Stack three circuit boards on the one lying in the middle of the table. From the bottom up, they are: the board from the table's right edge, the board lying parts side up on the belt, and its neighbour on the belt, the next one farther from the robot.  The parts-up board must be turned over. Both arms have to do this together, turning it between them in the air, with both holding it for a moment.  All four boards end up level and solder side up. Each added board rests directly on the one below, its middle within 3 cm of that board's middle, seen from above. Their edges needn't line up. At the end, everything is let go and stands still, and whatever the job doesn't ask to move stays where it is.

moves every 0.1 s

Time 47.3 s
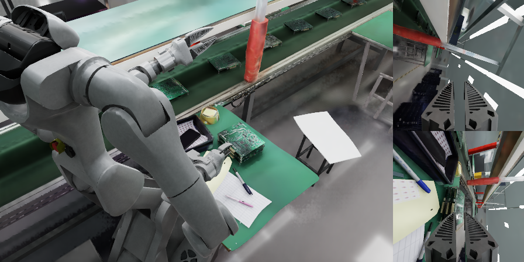C547 R532732444550536579521407530026e497650312 L514638511582475551465407511032e372663418

R505502484492499504500
R507501483491499504500
R508500483491500504500
R508499485492500504500
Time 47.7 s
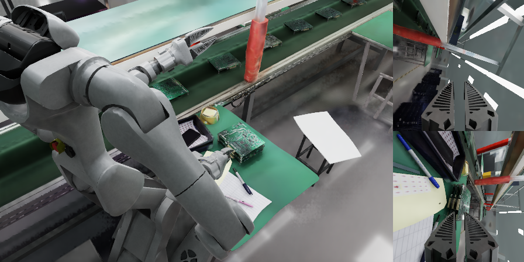C547 R532733438546547575525412540026e504644308 L514638511582475551465407511032e372663418

R508500486492500504500
R508500485492500504500
R509498486492499504500
R509498488492499504500
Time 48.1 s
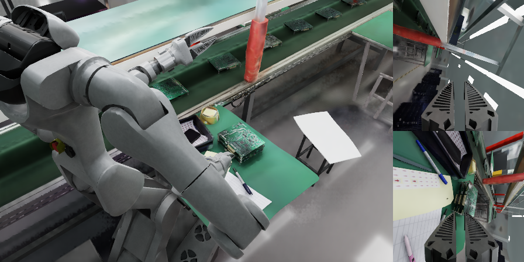C547 R533734432542559569531420551026e510638306 L514638511582475551465407511032e372663418

R509498488492499504500
R508497488492500504500
R508497488492499504500
R509497489493499503500
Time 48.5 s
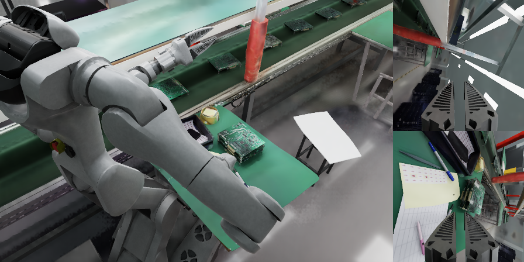C547 R535735425536571561536430562026e517630305 L514638511582475551465407511032e372663418

R508497489493499503500
R506498489492499504500
R507498489492499504500
R508497490493499504500
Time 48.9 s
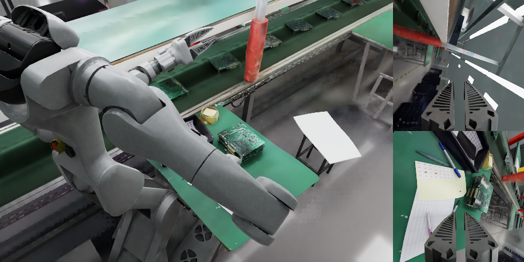C547 R536736419530580552539440570026e522624306 L514638511582475551465407511032e372663418

R507499491493499504500
R506501491493499504500e504494501
R506503491493499504500e502497501
R501510483491499505500
